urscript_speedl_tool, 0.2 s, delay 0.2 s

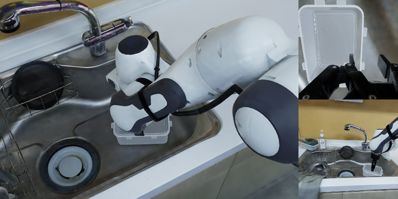R -25 927 572, 4 100 1, 0 1 -100, 44. Camera 1153, 0 81 59, 100 0 0

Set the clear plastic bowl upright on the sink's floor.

speedl(in_tool([0.000, 0.000, 0.000, 0.00, 0.00, 0.00]), a=5)
rq_move(127)
